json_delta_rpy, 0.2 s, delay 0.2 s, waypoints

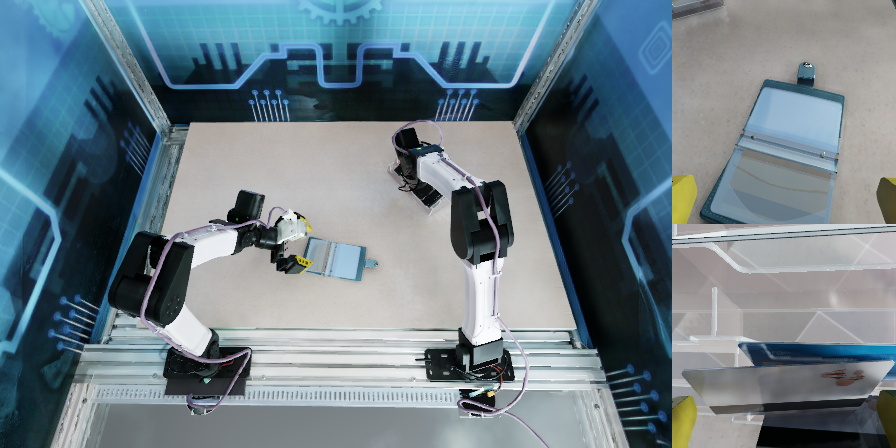R 484 -234 56, 38 -30 -88, -77 -62 -12, 93. L 273 78 87, 6 -86 -51, -100 -8 1, 93. Camera -159 -6 953, 50 1 -87, 1 -100 -1

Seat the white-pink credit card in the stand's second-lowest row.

{"right": {"position": {"x": 4.3, "y": 2.2, "z": 13.2}, "rotation": {"roll": -0.4, "pitch": -3.7, "yaw": 0.0}}, "left": {"position": {"x": 0.1, "y": 0.1, "z": 0.2}, "rotation": {"roll": 0.1, "pitch": 0.2, "yaw": 0.3}, "grip": 1.00}}
